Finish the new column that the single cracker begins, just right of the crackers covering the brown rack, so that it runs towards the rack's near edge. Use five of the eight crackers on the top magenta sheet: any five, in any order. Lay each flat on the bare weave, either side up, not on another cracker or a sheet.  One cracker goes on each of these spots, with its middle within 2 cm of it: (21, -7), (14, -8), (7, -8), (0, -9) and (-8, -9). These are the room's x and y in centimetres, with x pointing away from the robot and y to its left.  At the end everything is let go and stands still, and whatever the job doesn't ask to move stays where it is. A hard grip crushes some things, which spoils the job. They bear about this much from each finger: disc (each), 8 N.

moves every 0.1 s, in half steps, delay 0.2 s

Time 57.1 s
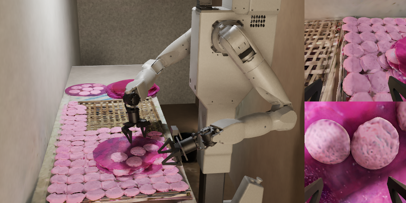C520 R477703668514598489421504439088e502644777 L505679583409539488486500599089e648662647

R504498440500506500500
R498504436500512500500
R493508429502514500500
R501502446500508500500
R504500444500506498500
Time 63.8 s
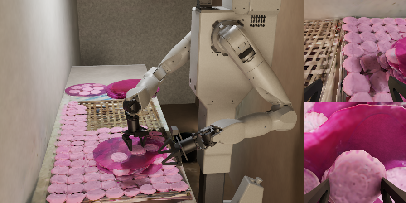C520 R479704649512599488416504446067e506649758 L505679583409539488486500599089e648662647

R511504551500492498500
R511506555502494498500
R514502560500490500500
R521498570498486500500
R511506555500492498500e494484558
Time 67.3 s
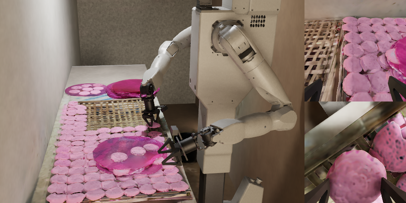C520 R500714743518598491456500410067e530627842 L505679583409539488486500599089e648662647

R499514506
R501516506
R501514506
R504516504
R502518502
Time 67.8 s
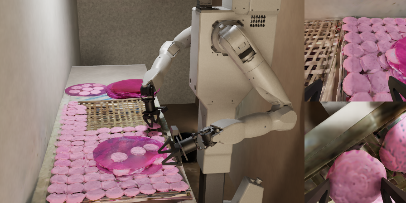C520 R500716745518598491455500411067e532627844 L505679583409539488486500599089e648662647

R502512500
R502504498
hold
hold
hold
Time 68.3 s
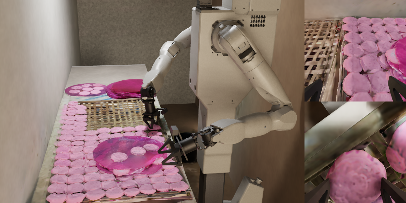C520 R500719746518598492455501411067e533627844 L505679583409539488486500599089e648662647

R500502498500498500507
R500502498500498500507
R502500498500500500505
hold
hold
hold
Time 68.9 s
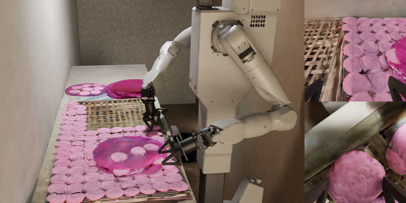C520 R501719746518598492456501410073e533626844 L505679583409539488486500599089e648662647

R500490502
R500478502
R498460504
R497446508
R489430531500500502517
R487422549500500502517
R489432571502502502509
R486446583
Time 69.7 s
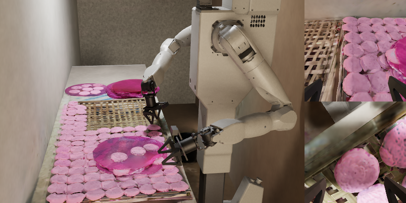C520 R501707748519598491457500410084e534622847 L505679583409539488486500599089e648662647

R492468561
R494484538
R498490516
R499490508
R497490514
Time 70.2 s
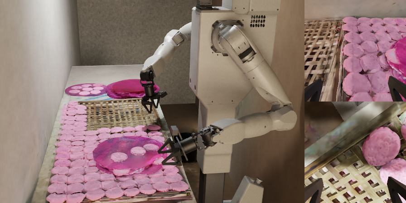C520 R500698762518598493456502410088e540611857 L505679583409539488486500599089e648662647

R494490518
R496492516
R497492506
R498494502
R498496500
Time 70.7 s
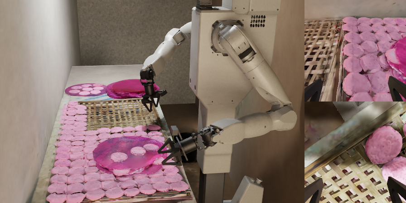C520 R500697765518598493456502410088e542609858 L505679583409539488486500599089e648662647

R498496500
R498496500
R498496500
hold
hold
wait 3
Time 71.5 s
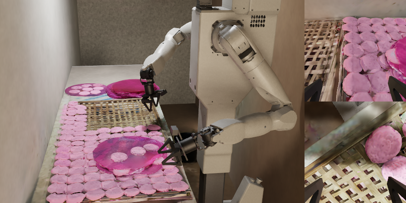C520 R499697765518598492456501410088e542609858 L505679583409539488486500599089e648662647

hold
hold
hold
hold
hold
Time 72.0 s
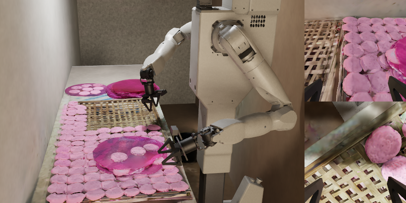C520 R499697765518598492456501410088e542609858 L505679583409539488486500599089e648662647

hold
hold
hold
hold
hold
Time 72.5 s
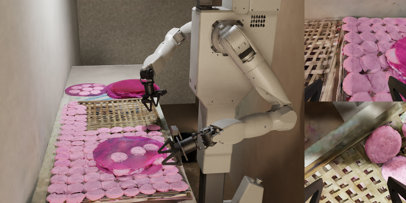C520 R499697765518598492456501410088e542609858 L505679583409539488486500599089e648662647

done
